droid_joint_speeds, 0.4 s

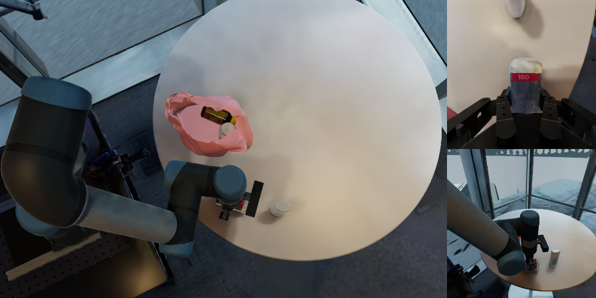R joints -215 -73 128 -146 -90 6, 443 -149 50, 0 -1 -100, -66 -75 1, 39. Camera 345 -320 1395, 11 23 -97, 90 -43 0

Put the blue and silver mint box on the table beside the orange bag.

[0.00, 0.00, 0.00, 0.00, 0.00, 0.00, 1.00]
